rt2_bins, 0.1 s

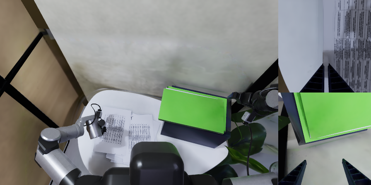R 436 -470 438, 40 21 -89, 21 93 31, 69. L 407 308 61, 31 11 -95, -11 -98 -15, 9. Camera -12 19 1306, 50 0 -87, 0 -100 -1

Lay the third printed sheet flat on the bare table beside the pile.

0 128 128 128 128 128 128 82 132 139 128 131 127 128 255
